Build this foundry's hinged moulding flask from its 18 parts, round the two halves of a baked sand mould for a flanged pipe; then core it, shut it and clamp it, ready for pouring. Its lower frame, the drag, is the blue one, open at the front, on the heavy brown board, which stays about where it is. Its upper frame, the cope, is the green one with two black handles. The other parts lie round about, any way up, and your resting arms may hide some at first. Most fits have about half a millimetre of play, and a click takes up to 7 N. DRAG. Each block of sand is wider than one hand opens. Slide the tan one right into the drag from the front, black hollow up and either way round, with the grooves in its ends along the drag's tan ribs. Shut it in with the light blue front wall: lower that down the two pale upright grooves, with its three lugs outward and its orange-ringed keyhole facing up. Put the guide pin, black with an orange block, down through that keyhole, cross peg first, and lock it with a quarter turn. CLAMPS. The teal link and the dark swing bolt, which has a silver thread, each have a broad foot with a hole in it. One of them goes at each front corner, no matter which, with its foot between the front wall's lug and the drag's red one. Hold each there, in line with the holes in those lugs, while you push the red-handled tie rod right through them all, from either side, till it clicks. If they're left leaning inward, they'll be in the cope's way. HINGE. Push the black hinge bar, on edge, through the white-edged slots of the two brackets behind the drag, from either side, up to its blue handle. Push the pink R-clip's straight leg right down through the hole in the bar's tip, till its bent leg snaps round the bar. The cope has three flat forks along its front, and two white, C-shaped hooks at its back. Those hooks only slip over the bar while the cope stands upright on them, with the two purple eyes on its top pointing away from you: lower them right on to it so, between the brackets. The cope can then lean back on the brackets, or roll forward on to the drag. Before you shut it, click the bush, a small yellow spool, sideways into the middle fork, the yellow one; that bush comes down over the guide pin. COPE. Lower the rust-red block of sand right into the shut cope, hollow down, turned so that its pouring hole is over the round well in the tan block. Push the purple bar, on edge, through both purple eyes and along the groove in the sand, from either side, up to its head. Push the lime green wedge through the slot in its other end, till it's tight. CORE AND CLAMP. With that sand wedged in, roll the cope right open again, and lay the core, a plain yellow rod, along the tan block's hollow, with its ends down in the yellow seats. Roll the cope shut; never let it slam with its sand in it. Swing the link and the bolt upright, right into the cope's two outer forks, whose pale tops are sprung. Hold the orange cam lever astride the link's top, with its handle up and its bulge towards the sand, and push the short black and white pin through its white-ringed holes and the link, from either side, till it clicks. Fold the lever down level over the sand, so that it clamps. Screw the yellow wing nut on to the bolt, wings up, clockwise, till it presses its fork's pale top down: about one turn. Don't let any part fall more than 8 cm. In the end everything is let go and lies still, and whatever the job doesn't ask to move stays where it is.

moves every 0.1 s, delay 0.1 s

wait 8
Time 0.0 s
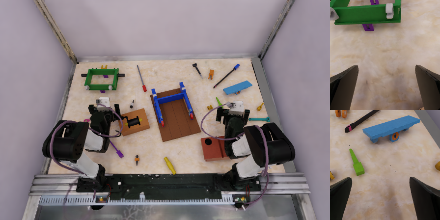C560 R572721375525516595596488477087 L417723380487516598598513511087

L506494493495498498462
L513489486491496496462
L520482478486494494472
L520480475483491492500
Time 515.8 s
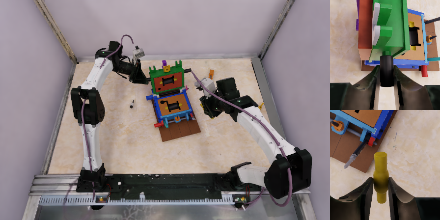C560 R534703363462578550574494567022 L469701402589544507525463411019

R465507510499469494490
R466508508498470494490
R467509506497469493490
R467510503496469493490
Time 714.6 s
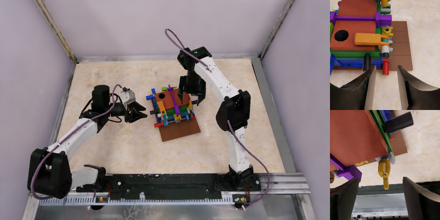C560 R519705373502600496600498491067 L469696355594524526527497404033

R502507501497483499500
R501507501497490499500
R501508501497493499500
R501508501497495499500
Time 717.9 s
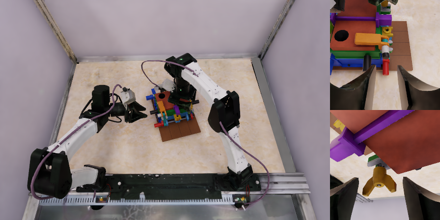C560 R518710370507600493530505595067 L469696355594524526527497404033

R498490500504471506500
R498490500504471506500
R498491500503471506500
R497492501503479505500
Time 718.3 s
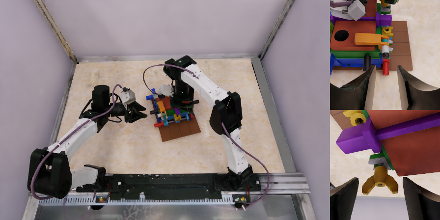C560 R519709369506600494503506600067 L469696355594524526527497404033

R497493501503486504500
R498493500503493504500
R498493499503496503500
R498492499503498503500
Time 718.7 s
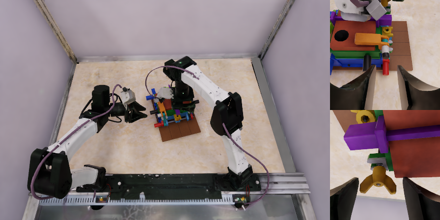C560 R518709369505600495493506600067 L469696355594524526527497404033

R498492499503499503500
R499492499503500503500
R499495499502500502500
hold
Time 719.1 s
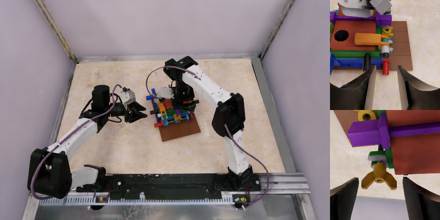C560 R518707369503600498491503600067 L469696355594524526527497404033

R499502501
R499504500
R500504500
R500504500
R500504500
R500503500
R500503500
R500503500
R500503500
R501501500499502500500
R501498501499504500500
R501498501499504500500
R501498501499504500500
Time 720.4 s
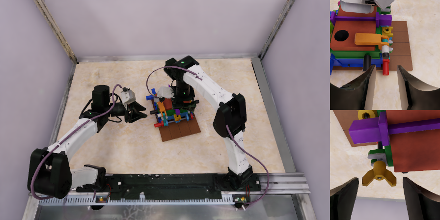C560 R518706370502600499491501600067 L469696355594524526527497404033

R501498501500504500460
R501497500500504500460
R501497501500504500460
R500497503501503500460
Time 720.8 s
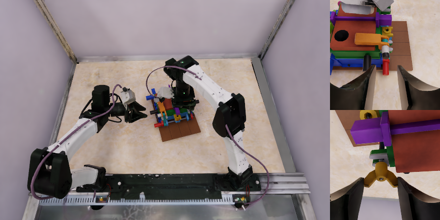C560 R518707369503600497492503600050 L469696355594524526527497404033

R500497503501503500460
R500498502501502500460
R501498503501509500490
R501499503501516500490
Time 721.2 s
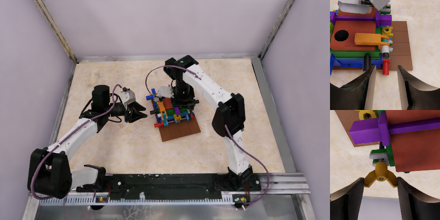C560 R518706369503600497495503600050 L469696355594524526527497404033

R500499503501522499490
R501500503501525499490
R502501503501527499490
R502501503501528499490
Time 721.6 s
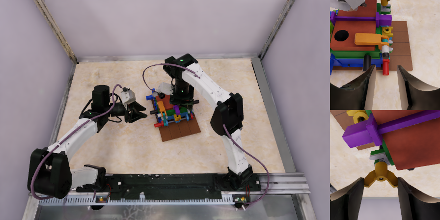C560 R517706369504600497516502599050 L469696355594524526527497404033

R502501503501529499490
R502501503500529499490
R502501503500529499490
R502502503500529499490
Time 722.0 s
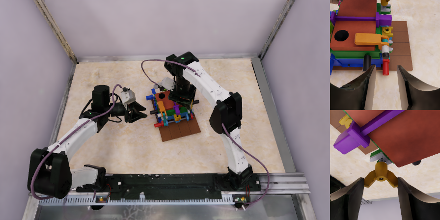C560 R517706370504600497539502592050 L469696355594524526527497404033

R503502503500529499490
R503502503501529499490
R502502502500529499490
R502502502500529498490
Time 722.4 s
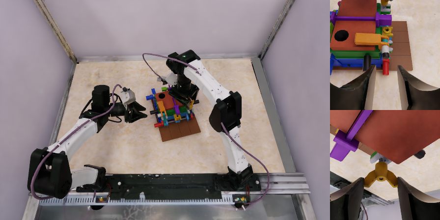C560 R518706371504600496562501579050 L469696355594524526527497404033

R501502502500529498490
R502502502500529498490
R502502502500529499490
R502503501500530499490
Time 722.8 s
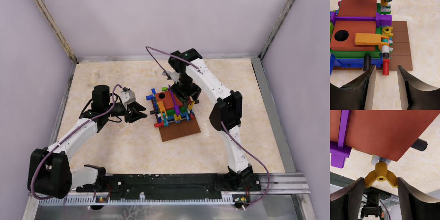C560 R518706372504600495580500560050 L469696355594524526527497404033

R502503501500530499490
R501503501500529499490
R501503501500529499490
R501503501500529499490
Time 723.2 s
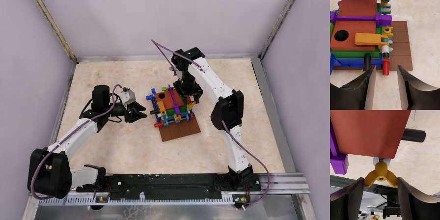C560 R519706372504600494593498536050 L469696355594524526527497404033

R502503500500529499490
R502503500500530499490
R502503500501530499490
R501500501502530499490
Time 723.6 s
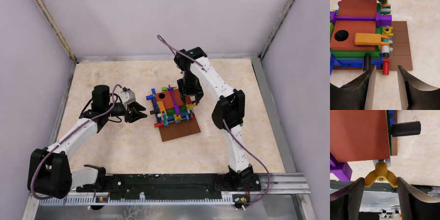C560 R519707373504600492599497510050 L469696355594524526527497404033

R501500500502529499490
R501501501502529499490
R502501500502529499490
R502501500502529499490
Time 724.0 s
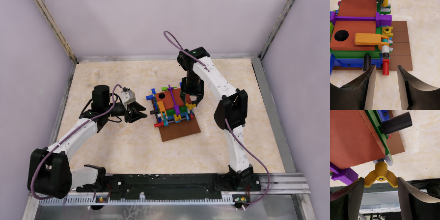C560 R520707373504600491599495484050 L469696355594524526527497404033

R501501500501530499490
R501501500501530499490
R501501500502530499490
R501501500502529499490
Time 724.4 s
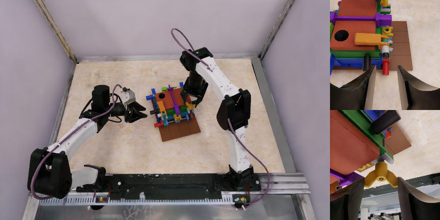C560 R521707373503600491590493458050 L469696355594524526527497404033

R501501500502529500490
R501501500502529499490
R501501500502530499490
R501502500502530499490
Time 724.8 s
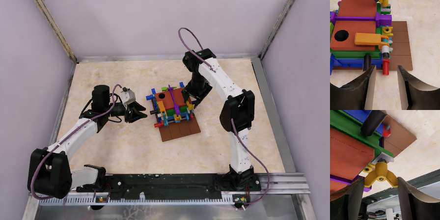C560 R521707372502600490574492433050 L469696355594524526527497404033

R501502500502530499490
R501502500502529499490
R501502500502529499490
R501502500502529499490
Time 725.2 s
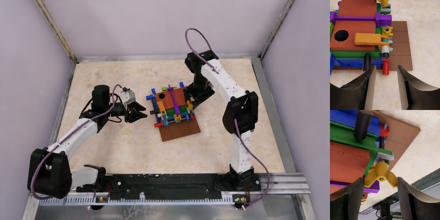C560 R522707372501600491556491418050 L469696355594524526527497404033

R500502499502530499490
R499502498501529499490
R499502499501529499490
R500502499501529499490
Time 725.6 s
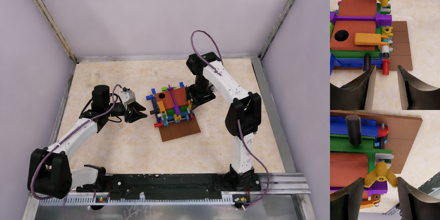C560 R523707372500600490529491405050 L469696355594524526527497404033

R500502499502530499490
R500502499502530499490
R500502500502522499490
R500502500502514499490
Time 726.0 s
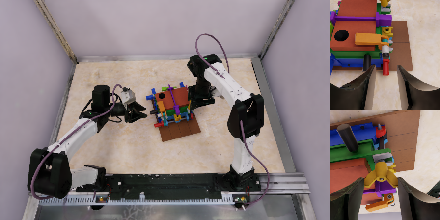C560 R523707371499600490506490401050 L469696355594524526527497404033

R499501500502507500518
R499501500503504500518
R499501501503502500518
R500501498
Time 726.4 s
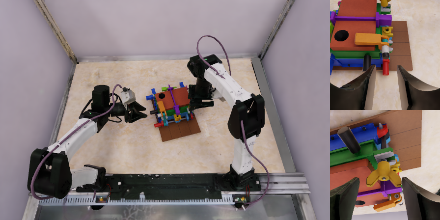C560 R523707372498600492497492400065 L469696355594524526527497404033

R502498495
R502496495
R502495497
R502496499501492500500
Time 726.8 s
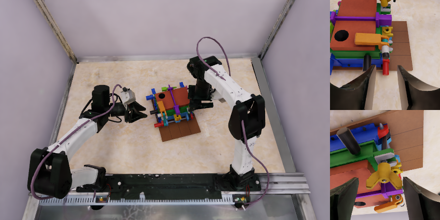C560 R522708372498600493496493400067 L469696355594524526527497404033

R503500500499485500500
R502501500499477500500
R502501502499473500500
R502502503499471500500
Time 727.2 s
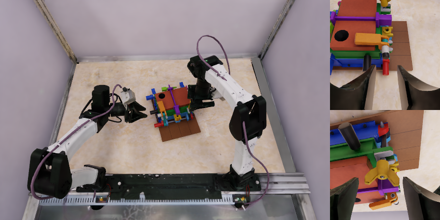C560 R522706372497600495507495400067 L469696355594524526527497404033

R503505502497470499500
R503509501496469498500
R503510500495469498500
R503509500495468498500
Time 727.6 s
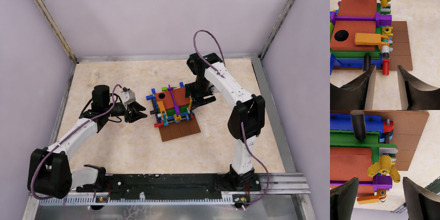C560 R521705373497600497532498405067 L469696355594524526527497404033

R503508500496468499500
R503507500496468499500
R504508500496469499500
R503507500496469499500
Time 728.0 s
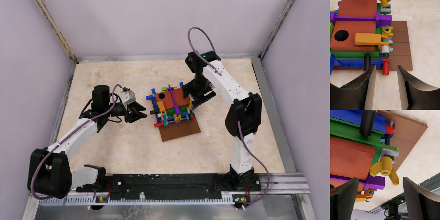C560 R521705373498600496556498417067 L469696355594524526527497404033

R503508500496469499500
R502508499496468499500
R501508499496468499500
R500508499496468499500
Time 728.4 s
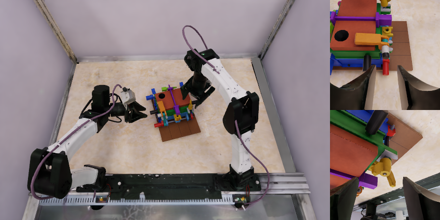C560 R521704374499600496575498434067 L469696355594524526527497404033

R500509499496468499500
R501509500496468499500
R501509500496468499500
R501508500496468499500
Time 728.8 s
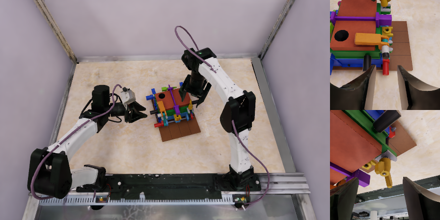C560 R520704374500600497590498456067 L469696355594524526527497404033

R500508500496468499500
R501508500496476499500
R501509500496483499500
R502509500496490498500
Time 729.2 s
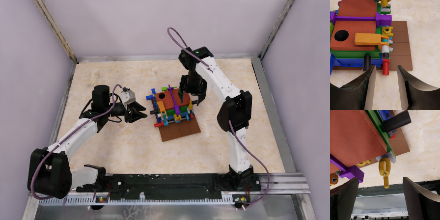C560 R519704373501600497598499480067 L469696355594524526527497404033

R502509500496494498500
R501509501496495498500
R500509501496496499500
R500509501497497499500
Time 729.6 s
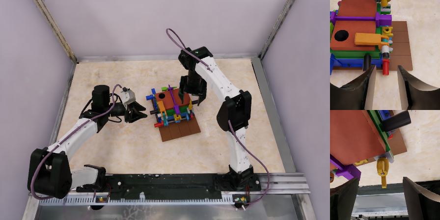C560 R520705373502600496599498484067 L469696355594524526527497404033

R500506500498498499500
hold
hold
hold
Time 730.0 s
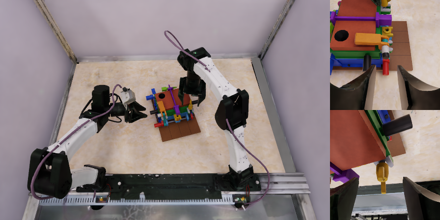C560 R520707373503600493599496486067 L469696355594524526527497404033

R499499500500493501500
R499499501500485501500
R498500501500479501500
R498501500500475501500
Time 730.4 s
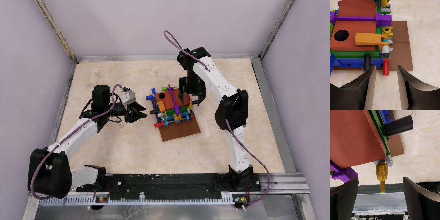C560 R519706374503600494600497493067 L469696355594524526527497404033

R499502498499473501500
R500501499499472501500
R500500500500472501500
R500500500500472501500
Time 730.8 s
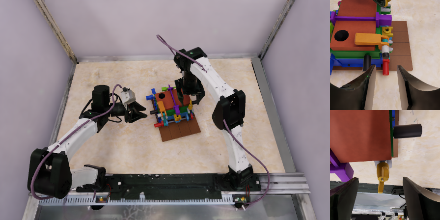C560 R518707373503600495598498521067 L469696355594524526527497404033

R500500498499472501500
R500500499499472501500
R500501499499472501500
R501501498499472501500
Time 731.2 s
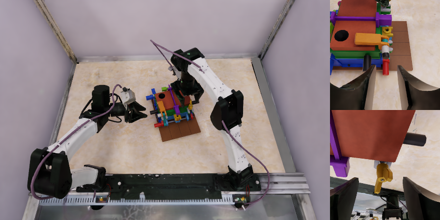C560 R518706373503600496590499543067 L469696355594524526527497404033

R501501497498472501500
R501501497498472501500
R501501497498472501500
R501501496499472501500
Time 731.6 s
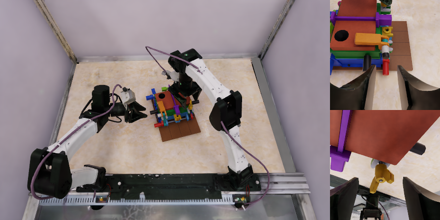C560 R517706373503600497576500565067 L469696355594524526527497404033

R501501496498472501500
R501501495499472501500
R500499497500472502500
R500498497500472502500
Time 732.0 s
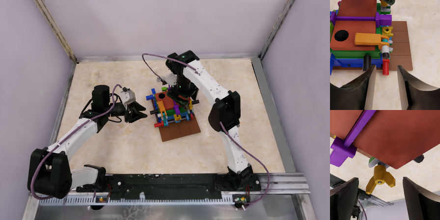C560 R517708372505600495556501583067 L469696355594524526527497404033

R500495498501472503500
R500492499502472504500
R500491498503472505500
R499490499504472506500
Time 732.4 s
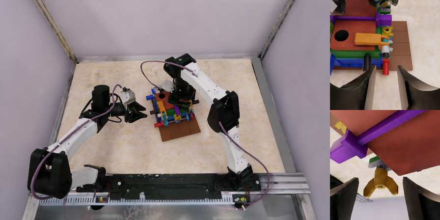C560 R518710370507599492529505595067 L469696355594524526527497404033

R498489500504472506500
R497489501504472506500
R497491502504479505500
R498492501503487505500
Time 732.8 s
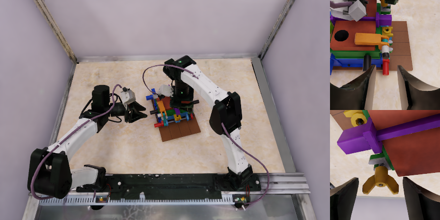C560 R518709369506600494507505600067 L469696355594524526527497404033

R498491501504494504500
R498491501504497504500
R499490500504499504500
R499490499503499504500
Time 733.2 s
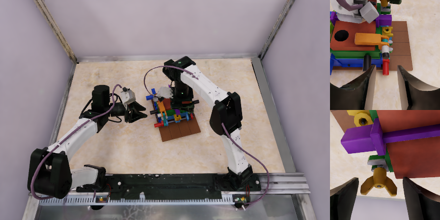C560 R518710369506600495499505600067 L469696355594524526527497404032

R499490499503500504500
R499493501502500503500
hold
R499504500
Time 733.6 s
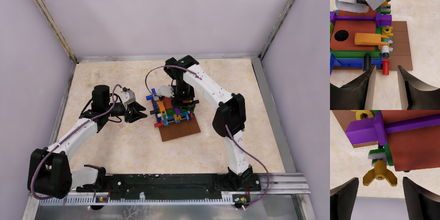C560 R518706369503600499497501600067 L469696355594524526527497404032

R499505500
R500505500
R500504499
R500504500
R500504499
R500503500
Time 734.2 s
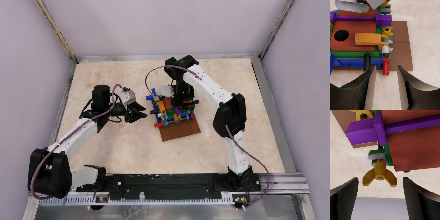C560 R518706369502600499497501600067 L469696355594524526527497404032

R500503500
R500503500
R500500500499503499500
R501498501499506499500
R501497501500506499500
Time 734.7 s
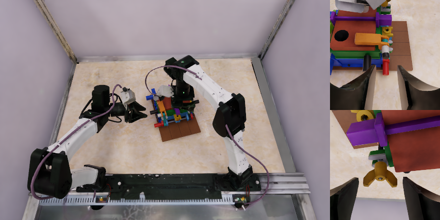C560 R518707369502600498498502600067 L469696355594524526527497404032

R500496502500505499500
R501495500500504499460
R502495500500504499460
R502497499500503499460
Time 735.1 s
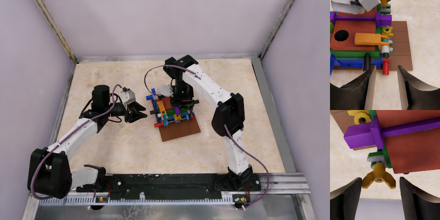C560 R517707369502600497500503600053 L469696355594524526527497404032

R502497503502503499460
R501497503502502499460
R501497503502502499460
R502498503501509499490
